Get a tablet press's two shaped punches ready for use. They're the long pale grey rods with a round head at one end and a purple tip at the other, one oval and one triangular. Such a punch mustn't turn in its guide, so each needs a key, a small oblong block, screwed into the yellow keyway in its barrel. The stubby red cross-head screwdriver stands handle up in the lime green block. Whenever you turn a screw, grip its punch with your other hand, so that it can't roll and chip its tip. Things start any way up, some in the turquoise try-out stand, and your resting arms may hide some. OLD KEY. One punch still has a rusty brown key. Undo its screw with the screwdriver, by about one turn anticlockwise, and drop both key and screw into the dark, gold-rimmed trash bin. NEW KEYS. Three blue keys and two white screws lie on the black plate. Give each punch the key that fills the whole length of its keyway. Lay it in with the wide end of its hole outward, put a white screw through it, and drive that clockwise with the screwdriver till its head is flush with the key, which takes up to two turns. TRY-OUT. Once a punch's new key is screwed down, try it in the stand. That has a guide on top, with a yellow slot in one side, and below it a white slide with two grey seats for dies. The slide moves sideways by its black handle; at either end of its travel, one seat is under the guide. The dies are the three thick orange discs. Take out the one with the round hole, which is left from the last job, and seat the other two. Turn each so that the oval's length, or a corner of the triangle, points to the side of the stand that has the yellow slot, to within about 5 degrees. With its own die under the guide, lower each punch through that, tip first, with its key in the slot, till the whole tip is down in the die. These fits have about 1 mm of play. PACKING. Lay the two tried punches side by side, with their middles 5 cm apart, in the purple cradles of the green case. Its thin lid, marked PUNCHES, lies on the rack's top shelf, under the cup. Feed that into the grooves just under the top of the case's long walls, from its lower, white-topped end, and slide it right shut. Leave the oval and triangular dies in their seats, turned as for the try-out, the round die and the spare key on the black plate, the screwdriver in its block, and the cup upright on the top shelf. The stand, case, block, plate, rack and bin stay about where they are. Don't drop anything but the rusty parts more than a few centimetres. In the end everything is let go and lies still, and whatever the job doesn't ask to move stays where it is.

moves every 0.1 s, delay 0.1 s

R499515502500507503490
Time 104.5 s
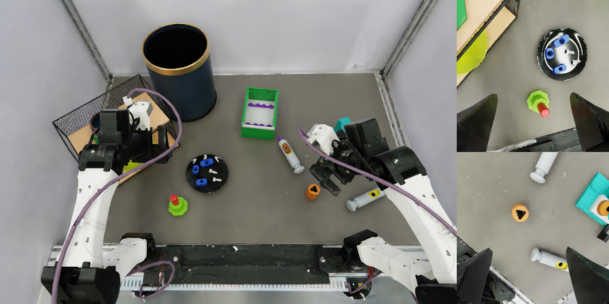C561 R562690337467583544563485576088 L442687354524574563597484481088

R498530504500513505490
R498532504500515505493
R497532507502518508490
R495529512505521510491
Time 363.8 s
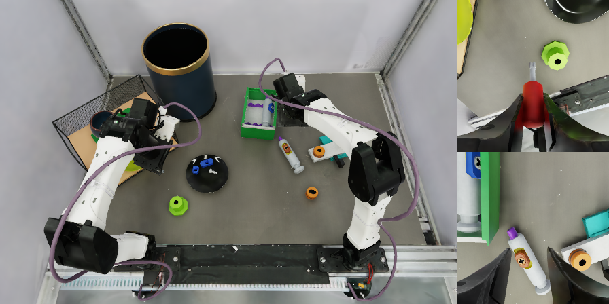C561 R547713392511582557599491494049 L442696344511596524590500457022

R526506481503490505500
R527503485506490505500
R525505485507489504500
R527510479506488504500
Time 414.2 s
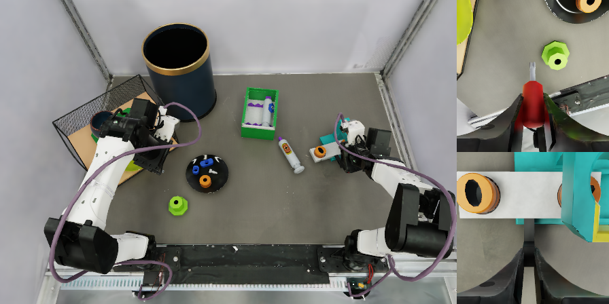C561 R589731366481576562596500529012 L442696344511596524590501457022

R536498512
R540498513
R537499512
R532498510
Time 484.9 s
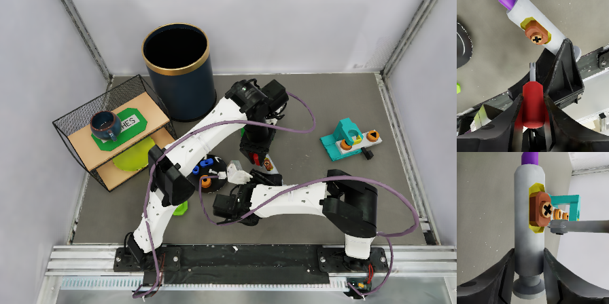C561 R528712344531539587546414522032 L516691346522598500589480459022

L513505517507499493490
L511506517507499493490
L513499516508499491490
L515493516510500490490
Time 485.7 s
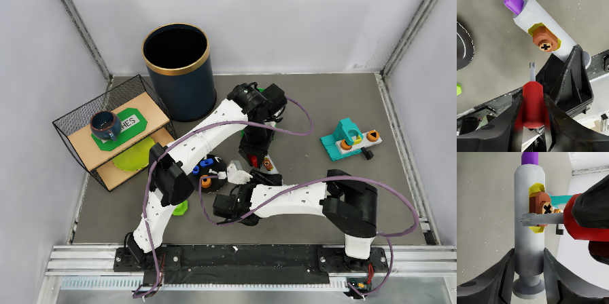C561 R528712344531539587546414522032 L515696347520598499590481460022

L515488514509500490490
L513492512507500492490
L511497510505500495490
L508502508503500497490
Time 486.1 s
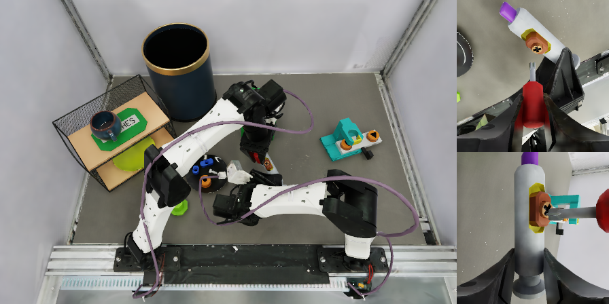C561 R528712344531539587546414522032 L517692349527596505588477458022

L505503505
L503503503
L501504501
L499504500
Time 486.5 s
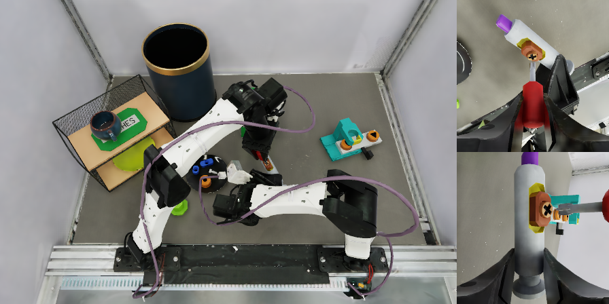C561 R528712344531539587546414522032 L519692350530595507587476458022

L499504500
L499504500
L499504500
L499504500
L499504500
L499503500
L499503500
L499503500
L499503500
L499502499
hold
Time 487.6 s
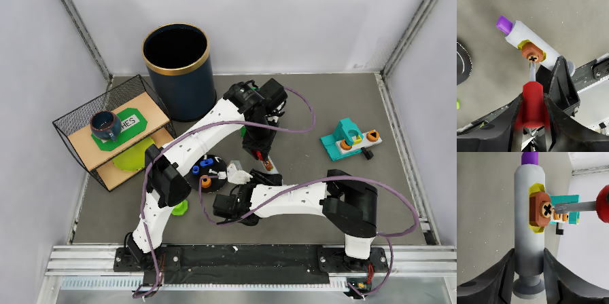C561 R528712344531539587546414522032 L519693351529596506588476458022

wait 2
L499500499503507501490
L500501499505515502490
L500501498507522503490
L501501499509526503490
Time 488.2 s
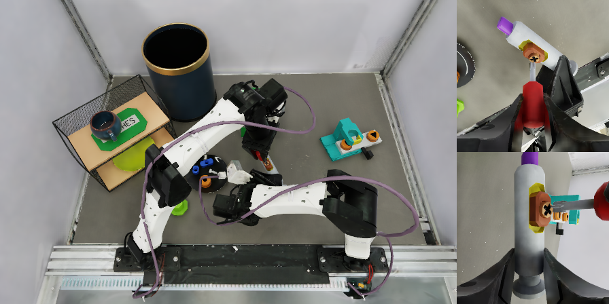C561 R528712344531539587546414522032 L518694351528596506584479450022

L503500499510528503490
L505496498511529502490
L507495498511529501490
L507495499511527501490
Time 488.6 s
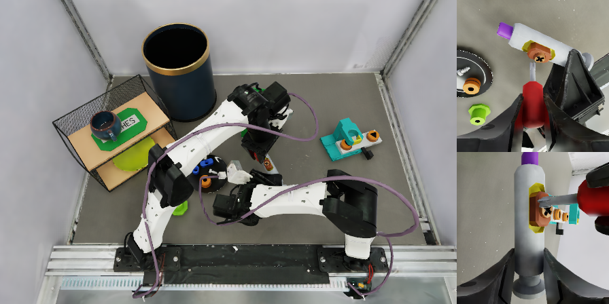C561 R528712344531539587546414522032 L517695351526596506570486430022

L507498500508520500490
L507500500506513499490
L508500500504507498490
L508499500503504498490
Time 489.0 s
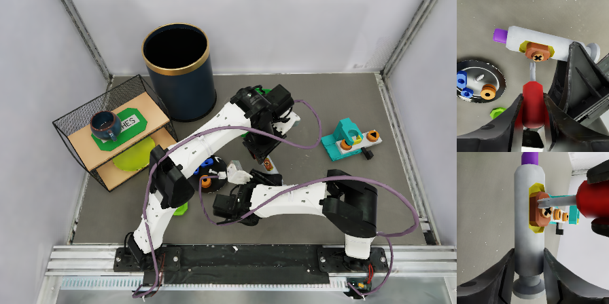C561 R528712344531539587546414522032 L517696351525597506559490420022

L508497500503503497490
L508496500503502497490
L509496500503502497490
L508496499503502497490
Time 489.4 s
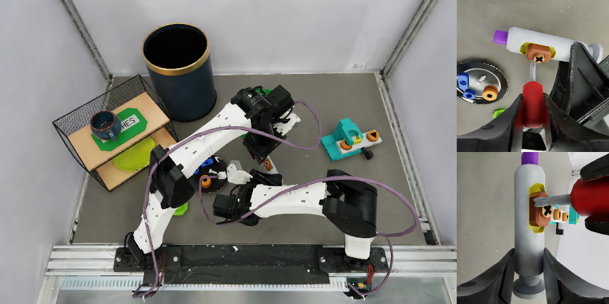C561 R528712344531539587546414522032 L517696351525597507558491419022

L507496499502502498490
L505496499
L504497500
L504496500
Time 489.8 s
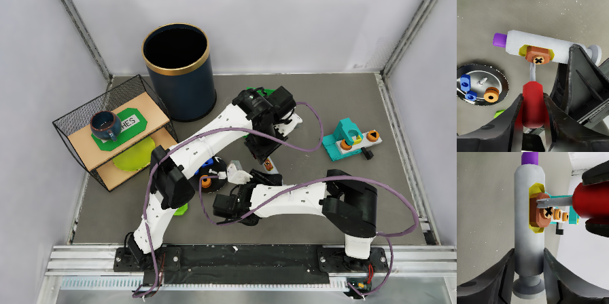C561 R528712344531539587546414522032 L518696351525596508557492418022

L503496500
L503497500
L503497500
L503497500
L503498500
L502499500
hold
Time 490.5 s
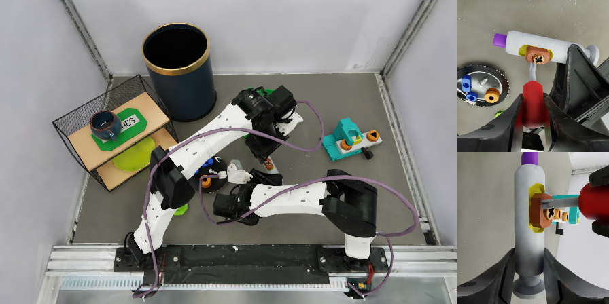C561 R529712344531539587546414522032 L519696351526596509557492418022

hold
L499494499
L497487498
L497488498
L495495496
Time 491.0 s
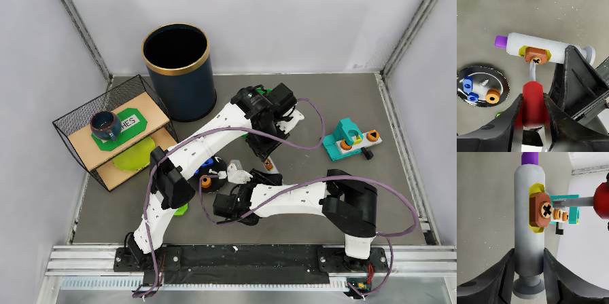C561 R529712344531539587546414522032 L521690352531594512556492418022

L491506494496499504490
L489509494496499505490
L492509494496499505490
L494510493496499505490
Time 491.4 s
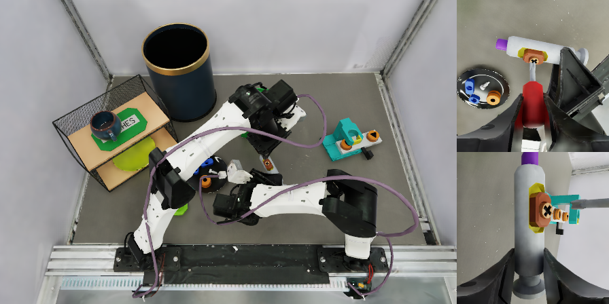C561 R529712344531539587546414522032 L520690352531594512556492417022

L496509493496499505490
L498510492496499504490
L498509494497499504490
L497507496497499503490
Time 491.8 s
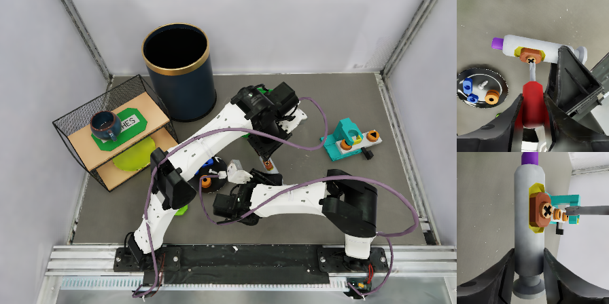C561 R529712344531539587546414522032 L521691350530595510555492417022

L495506498498498503490
L495506498498498503490
L495506499498498503490
L495506499498498503490
L495506499498498503490
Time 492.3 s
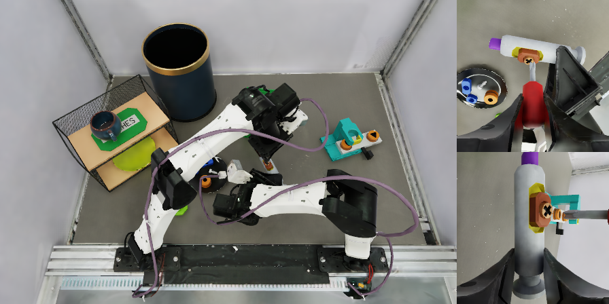C561 R529712344531539587546414522032 L521691350530595510555492417022

L495506499498498503490
L495506499498499503490
L496505499498499503490
L497503500
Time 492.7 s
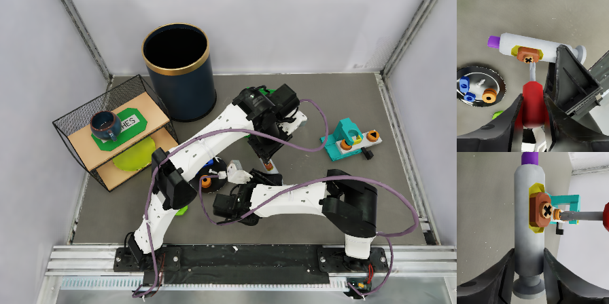C561 R528712344531539587546414522032 L521693349528596509556491418022

L498501501
L499498502
L500496503
L500495503
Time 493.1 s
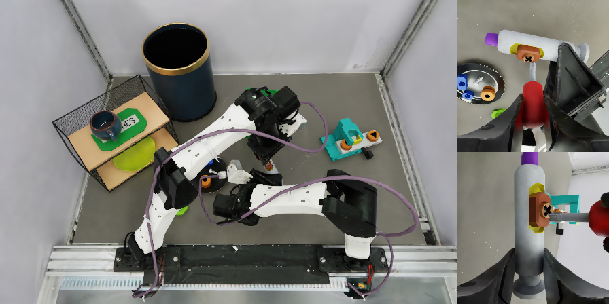C561 R528712344531539587546414522032 L520694349526596507556491418022

L501495502
L501496502
L501496502
L501498501
L501498501
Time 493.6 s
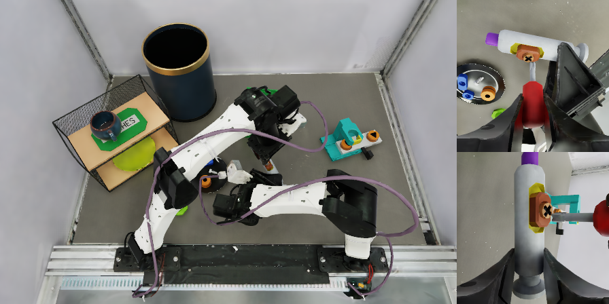C561 R528712344531539587546414522032 L520693349526596508556491418022

L501498501
hold
hold
hold
hold
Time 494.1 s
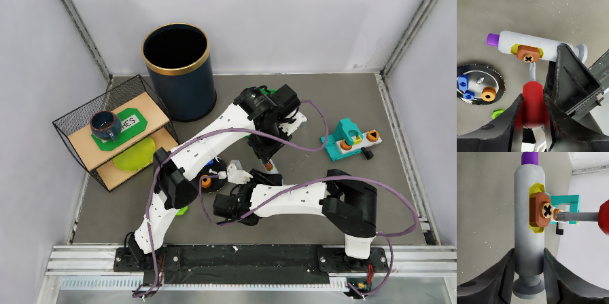C561 R528712344531539587546414522032 L520693349527596508556491418022

L499503501
L498505502
L499507503
L499509503
L500509503
L501508503
L501504503
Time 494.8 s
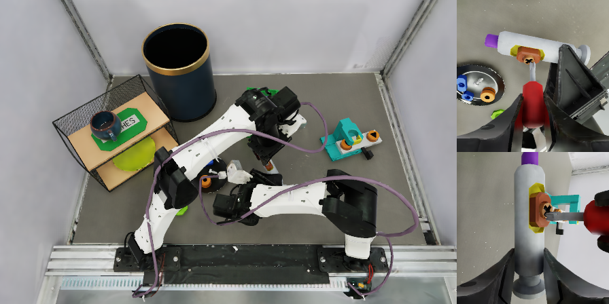C561 R529712344531539587546414522032 L520696349525596507557491418022

L501502504
L501501503
L501501503
L501501503
L501501503
L501500503
